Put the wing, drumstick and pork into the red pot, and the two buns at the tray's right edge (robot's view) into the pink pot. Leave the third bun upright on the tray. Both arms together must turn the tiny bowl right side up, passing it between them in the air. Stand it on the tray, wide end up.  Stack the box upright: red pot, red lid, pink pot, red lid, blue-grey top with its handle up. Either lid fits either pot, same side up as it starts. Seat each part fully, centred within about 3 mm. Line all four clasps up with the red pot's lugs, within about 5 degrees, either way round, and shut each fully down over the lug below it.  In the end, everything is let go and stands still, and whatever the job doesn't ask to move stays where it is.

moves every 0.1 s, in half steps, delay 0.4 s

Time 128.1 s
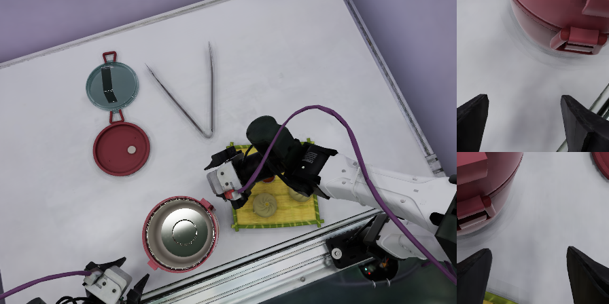C576 R490663275414545476463479591060 L451663233541558571587498451060

R609530534455616465500 L376508673460428522493
R613532529455618465505 L380508680466420524489
R617532528456618463500 L385502684474418527493
R620528527457620464505 L396488688483418526489
R620516531461620465500 L408484686485418524494
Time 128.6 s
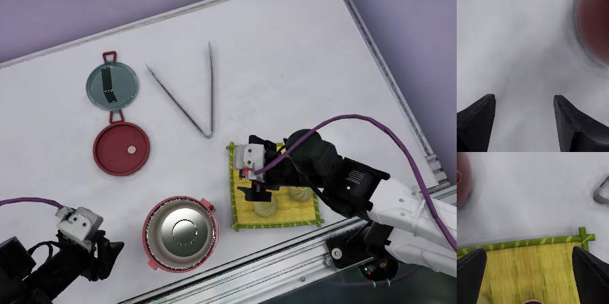C576 R506659282416553515514495599069 L438663252535574558591487461046

R618504531464620469506 L428480659488426521492
R620500527466618469500 L442478630492434518500
R619504524469614468505 L461484569493454513500
R617510522469608466500 L474490521491470507500
R590508510479578474500 L484498492492482506500
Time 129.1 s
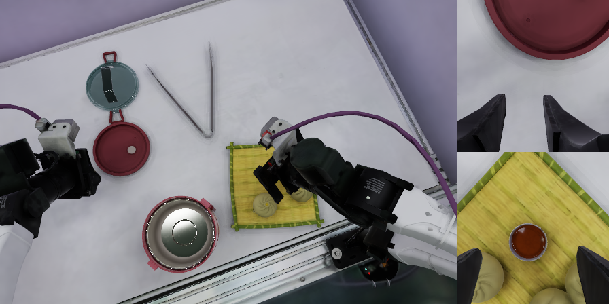C576 R524664286449574543571509570076 L420666287503586550600495503032

R562502505490550482500 L489498490492490504500
R536496500498526487500 L491494497494494504500
R522492503501516490500 L492494497496496505500
R516490508503512491500 L492496499497496503500
R514488509505510493500 L496500499
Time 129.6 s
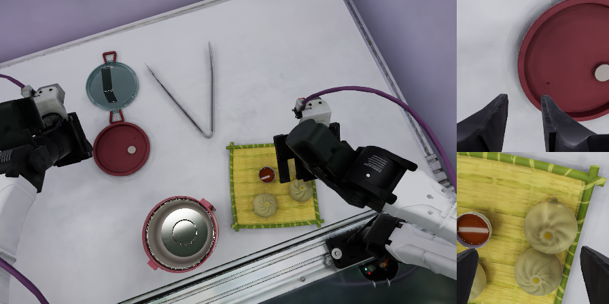C576 R541665291486588546598506519081 L416664300489587548597499525028

R510490508505508493500
R509496505502504494500
R506500502
hold
hold
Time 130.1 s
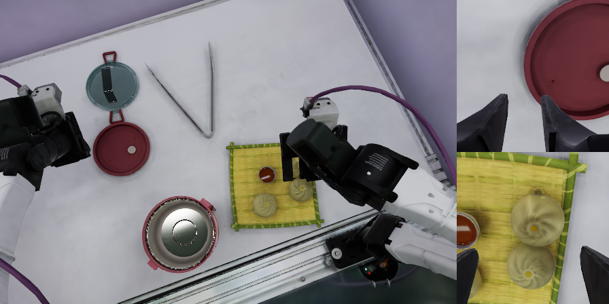C576 R544665290492589546599503511081 L414663300486588546596501527028

hold
hold
R499522502502512501500 L501524503
R503546503502524501500 L501546504
R503568503502524501500 L501570504
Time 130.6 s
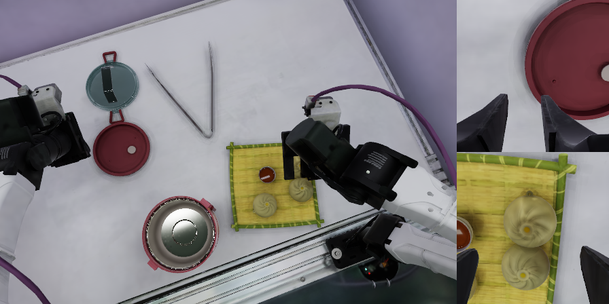C576 R545664291495589546600500509081 L414664300486588545596502528028

R506584500500518500500 L501586503
R503584499501510503500 L502586501
R495578502502504505500 L500574506
R492566504504502506500 L499558508508500503500
R492556504504500506500 L499548508508500503500
R492536504504500506500 L498532506508500503500
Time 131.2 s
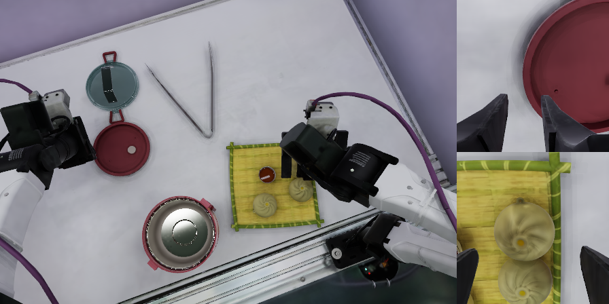C576 R547673291502589545600498499081 L414673299486589543596502527028

R495522502504500506500 L499520504
R497512501 L497512501
R501512496 L498510499
R506514494 L499510496
R507514492 L500512494
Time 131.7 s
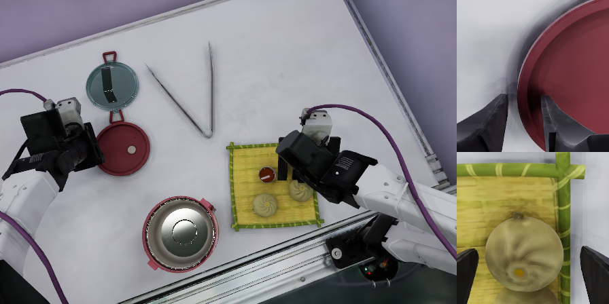C576 R546683292501589546600499498081 L415682300486589544596502527028

R507512492 L500510494
R501504496 L499504497
hold
hold
hold
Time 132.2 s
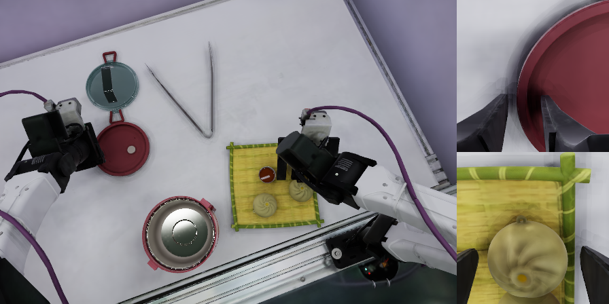C576 R546684292500588547600501498081 L415683300486588546596502527028

hold
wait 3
R502500501500500500467 L501500498498500499472
R500500500500500500467 L501500498498500499472
R500500500500500500475 L501500498498500499482
L501500498498502499493
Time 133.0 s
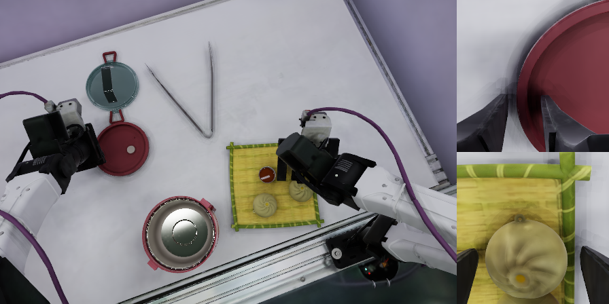C576 R546684291500588547600501498081 L414683300485588546596502527028

L501500498498502499493
L501500498498502499493
hold
hold
hold
